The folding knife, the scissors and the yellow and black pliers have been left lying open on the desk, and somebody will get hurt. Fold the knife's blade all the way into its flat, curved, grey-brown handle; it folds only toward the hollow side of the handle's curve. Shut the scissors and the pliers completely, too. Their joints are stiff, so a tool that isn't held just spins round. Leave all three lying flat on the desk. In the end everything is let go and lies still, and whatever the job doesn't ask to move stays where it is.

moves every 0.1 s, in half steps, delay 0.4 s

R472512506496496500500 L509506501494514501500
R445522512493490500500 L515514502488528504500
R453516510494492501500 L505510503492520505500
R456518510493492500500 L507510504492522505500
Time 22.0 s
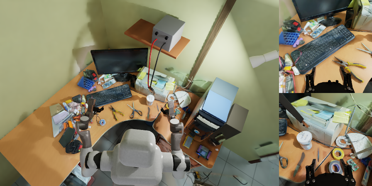C558 R565799394494557582600497509070e573795268 L416799398521557579596503473071e415792271

R443524511491490499500 L518516502490530505500
R454516509496494500500 L504510505491520506500
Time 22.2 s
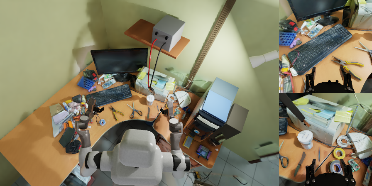C558 R561800395493559581599496511070e572795269 L418800397526560576594502466071e412791272

R453516510496494500500 L507510504491522506500
R442524513493490500500 L515512502490530508500
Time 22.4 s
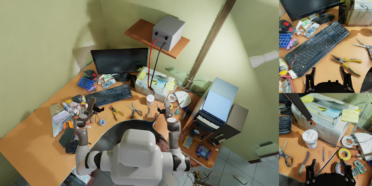C558 R557802396490560579599497514070e572795272 L418801398531562572591502459071e406788274

R453518510493492500500 L507510504493520507500
R455516512494492498500 L510510504491520506500
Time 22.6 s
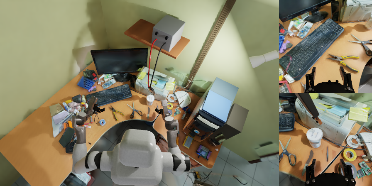C558 R551804397488563577598497517070e571795274 L420803398537565567587502450071e401785277

R442522513494490498500 L515514502490530508500
R454518509494492498500 L507508504494522506500
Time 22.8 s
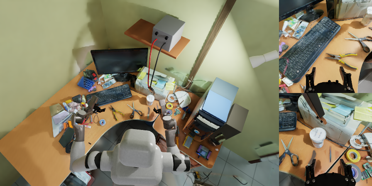C558 R547806398487564576598497520070e569796276 L422804398541568561582502442071e397783279

R454518509494492498500 L507510504493520507500e462454530
R444522514491492499500 L515514502492530509500e459442542
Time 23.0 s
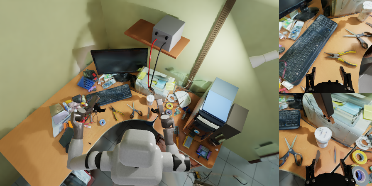C558 R542808399485566574597498523070e568796279 L423805398544570556577502436071e394780282

R454516509493494500500 L500512504495520511500
R455514512496492500500e498494529 L505512503494520510500
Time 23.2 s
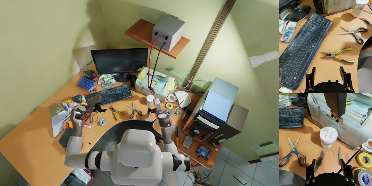C558 R537810400482568572597498526070e567796281 L424806398548573549570502429071e390776286

R442522513492490497500e501492539 L513514501492530512500
R459518509495492497500 L508506505496520507500e482458536
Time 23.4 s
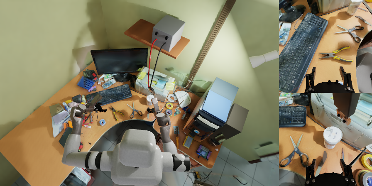C558 R532812401481569569596498528070e566796284 L426807398551575543563501423071e387772289

R460516510495492497500 L507506507497520508500e485458535
R446524513492490497500 L503516502495530516500
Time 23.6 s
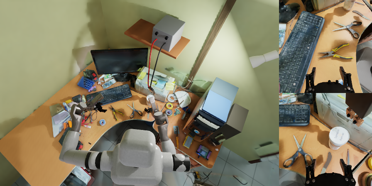C558 R527814402479571567595499531070e564795287 L427809399551578537557502418071e385768293

R454516509494492498500 L508510505496520510500
R454514509494492498500e500488538 L512506508497520508500
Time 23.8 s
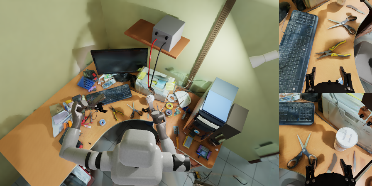C558 R522816403477572565594499534070e564794290 L429810399552580530549501413071e384766297

R445522512492490497500e492484547 L515514502495530511500e506470546
R461516513496492495500 L513508506497520508500e500464538
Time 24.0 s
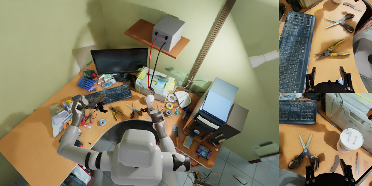C558 R518818404476574563593499536070e564794293 L429811399551582525541502409071e383762300

R455514512495492497500 L506508506498520511500
R440522512492490497500 L507512504499530513500
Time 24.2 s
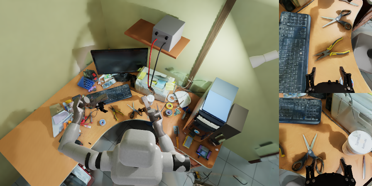C558 R513820405474575560592500539070e563793296 L430812399550584520534502406071e384760305

R454514509494494498500 L514508504497522508500
R455514512495494497500e491480540 L508508505498520511500
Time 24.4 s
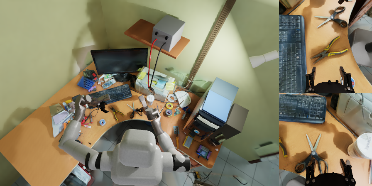C558 R508822406474577558591500542070e562792300 L432814399549586513524501403071e385758309

R444522514493490496500e489472550 L511512505499528513500
R462516511496492495500 L510508504499522509500
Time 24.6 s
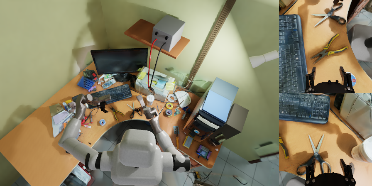C558 R503824407473579555590500545070e560790303 L433815399547588509516501401071e385756312

R484502506 L508508505501522510500
R496500502 L511514505500530514500
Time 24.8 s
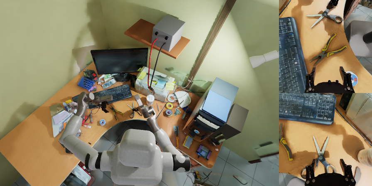C558 R499825408472580553589500546070e558789305 L434815399545589505510501400071e386754315

Re515494510 L519514503502536515500
Re520494510 L516514505504536517500
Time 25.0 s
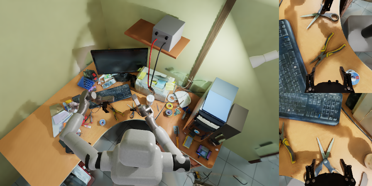C558 R493828409471582550587500549070e557787311 L435817400541591500498501400071e388749320

R506500502 L513516506504536517500
L517516506505538515500
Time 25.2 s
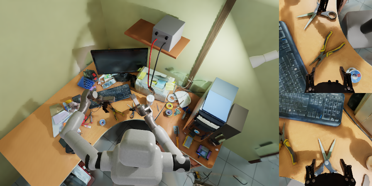C558 R492828409471582549587500550070e556786312 L436818400538593497490501401071e389747323

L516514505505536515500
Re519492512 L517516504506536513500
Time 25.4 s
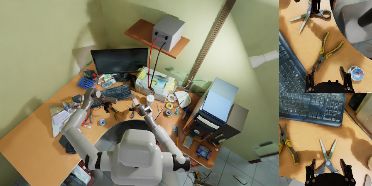C558 R491828409471582549587501550070e557785313 L438820400532594493477501403071e392744327

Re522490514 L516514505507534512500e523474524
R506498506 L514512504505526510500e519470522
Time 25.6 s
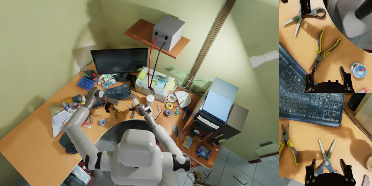C558 R492828409471582550587500550070e558785313 L440822401526596491464501407071e395742330

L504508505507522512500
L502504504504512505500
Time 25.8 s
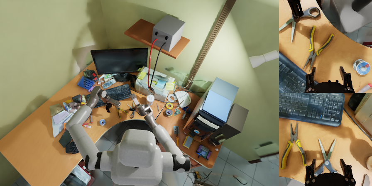C558 R492829409471582549587501550070e558785313 L441823401520598490451500413071e398741333

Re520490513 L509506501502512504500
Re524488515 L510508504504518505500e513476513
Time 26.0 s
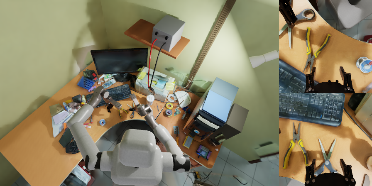C558 R492828409471582549587500550070e560784314 L443825401515598490442500419071e400739335

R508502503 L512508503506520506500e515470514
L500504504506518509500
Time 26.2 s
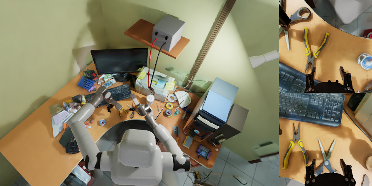C558 R492828409471582549587500550070e560784315 L444826402511599491437500422071e401738336

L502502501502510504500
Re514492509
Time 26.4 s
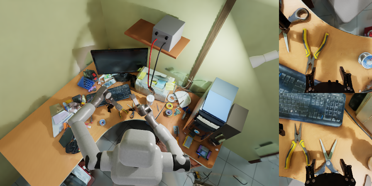C558 R491828409471582549587501550070e561783316 L445827402510599491433500426071e402737337

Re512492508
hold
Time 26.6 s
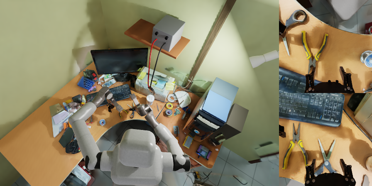C558 R492828410471582550587500550070e562783316 L445827402507599493428500430071e404734338

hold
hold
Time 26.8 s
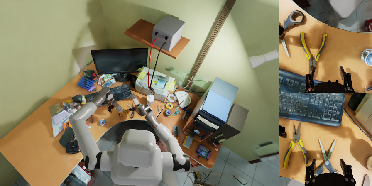C558 R492829409471582549587501550070e562782317 L446828402506600493426500432071e404734339

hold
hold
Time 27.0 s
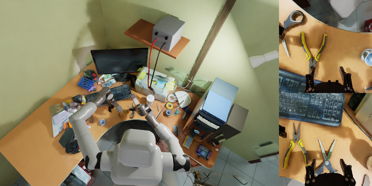C558 R492828409471582549587500550070e563782317 L446827402506600493426500432071e404734339

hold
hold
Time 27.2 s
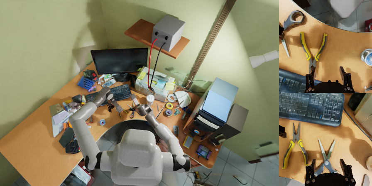C558 R492828409471582549587500550070e563782317 L446827402506600493426500432071e404734339

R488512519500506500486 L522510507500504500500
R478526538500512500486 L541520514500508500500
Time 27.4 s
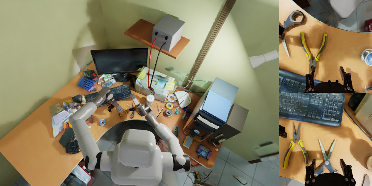C558 R492829409471582549587500550070e564782317 L446827402506600493426500432071e404734339

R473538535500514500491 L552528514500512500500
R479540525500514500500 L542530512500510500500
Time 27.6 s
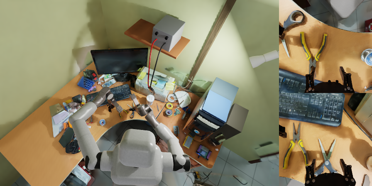C558 R492829409471582549587500550070e563782317 L446827402506600493426500432071e405734339

R488532511498510499500e483488515 L528522508500506500500e537498516
R493518503e502486515 L518524505500506500500e532494513
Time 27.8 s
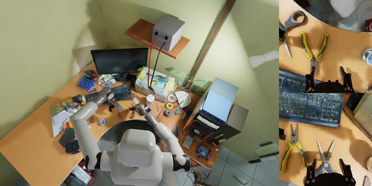C558 R491830412473582550588500547062e561781318 L448828403506600493425500434071e407735340

R500506504 L509522508501508503500
R502506501 L513520506501506503500
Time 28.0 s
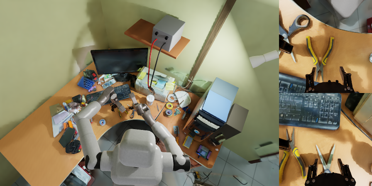C558 R489834416476582552591500542057e556780320 L453831405506600493422500437071e412736342

R500506500 L512520503500504500500
R500504500 L511516502500504500500
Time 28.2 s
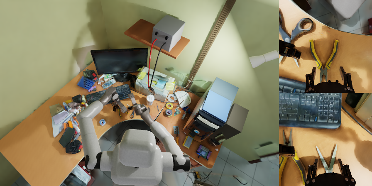C558 R487837416477582552592501539057e555779321 L456833405506600493421500439071e415736344

Re511492509 L504510500
R497504501e512490510 L503510499
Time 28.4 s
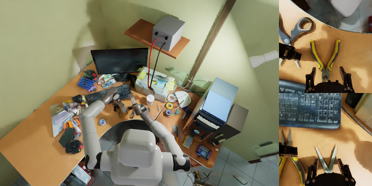C558 R488838417478582552592500539057e555778322 L457835406505600493419500441071e418736345

R502504504 L498516499
R502504501 L499514497e510494504
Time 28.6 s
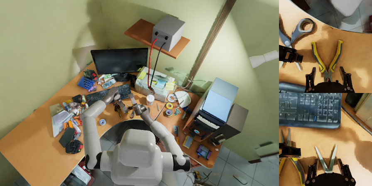C558 R488838417478582552592500539057e555778322 L459836407505600493419500442071e420737345

R500504500500500500460 L501510498e510492504
R500506500500500500460 L496506502
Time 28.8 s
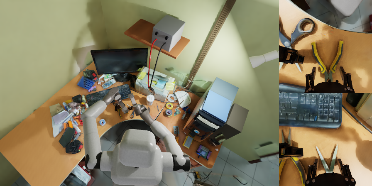C558 R487839416477582552592501539057e556778323 L459837407505600493418500442071e421738345

R499506497499498502465 L499504502500500500460
R498506496499498502484e510494506 L500504500500500500460
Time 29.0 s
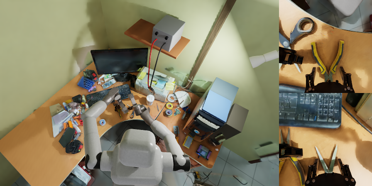C558 R488839417478582552592500539057e556777323 L459839407505600493418500442071e422738346

R501504498500500500494 L499504497500500500460
R501504498 L499504497500500500461
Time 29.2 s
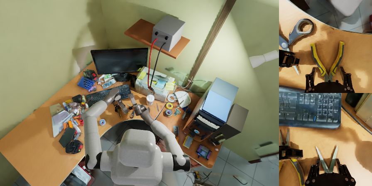C558 R488839417478582553592500539035e556777323 L459839407505600493418500442071e422738346

L499504497500500500464
L499502497500500500464
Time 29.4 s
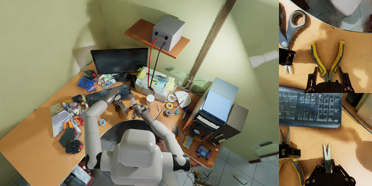C558 R488840417477582552592501540013e557777324 L459839407505600493418500443049e423738346

L499502497500500500464
hold
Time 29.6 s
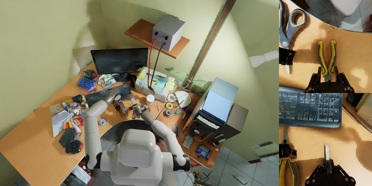C558 R488840417477582553592500540011e557776324 L459839407505600493418500442037e423738346

hold
hold
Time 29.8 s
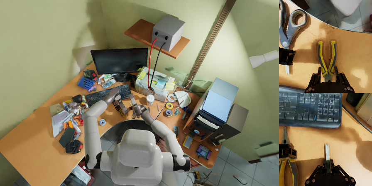C558 R488840417477582553592500540011e557776324 L459839407505600493418500442037e423738346

hold
hold
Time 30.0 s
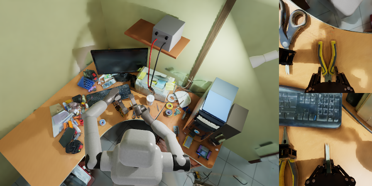C558 R488840417477582553592500540011e557776324 L459839407505600493418500442037e422737346

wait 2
R501494498500500500540 L501502498498500499522
R500486496500500500540 L501502498498500499522
R511490479500500500540 L500494500500500500519
R515494462500500500530 L501484503500500500505
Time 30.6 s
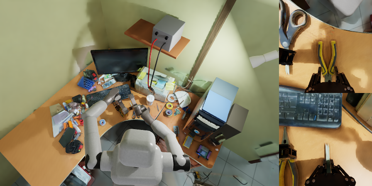C558 R488840417477582553592500540011e557776324 L459839407505600493418500442037e422737346

R521500445499500502518 L498458503
R523498438499500502507 L498440506
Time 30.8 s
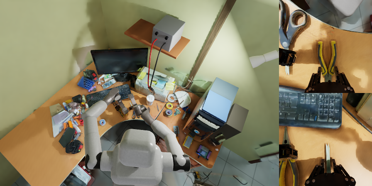C558 R488839417477582553592500540031e558776324 L459840407505600493418500443046e422738346

R522500443e546520465 L502448489494486494500
R518498450e543514470 L504468467489474488500
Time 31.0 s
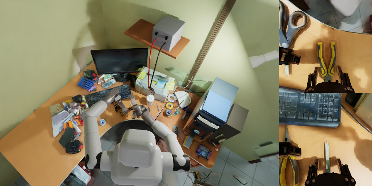C558 R489839414478582553592499540058e560778322 L459839406505600492418500443058e422737346

R510496473 L499486476493484493500e477478495
R502496489501500503460 L500488478493486493460e482476495
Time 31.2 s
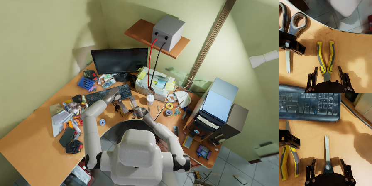C558 R492839409478582553592499539069e564781319 L459835406504600492418499443058e421735346

R497494498502500501460 L502486475493482493460
R497496501502500501467 L497488475493480493460
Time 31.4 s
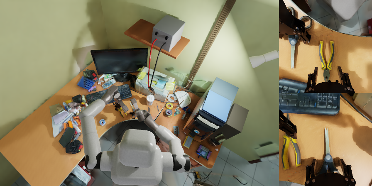C558 R494839403478582552592500539069e568783315 L460831404508599489422499437058e418733345

R497496501500500500480 L500490486496490495473
R497496501500500500481 L502490489496492495487
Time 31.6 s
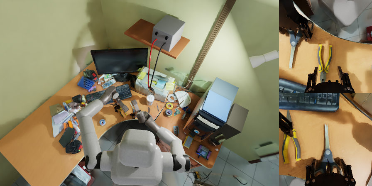C558 R495839401478582552592500539064e570783314 L460830401512598487426500432052e415731344

R497498501500500500481e508492510 L503490488497490493500e490482496
Re510492511 L500492488497490493500e490480496
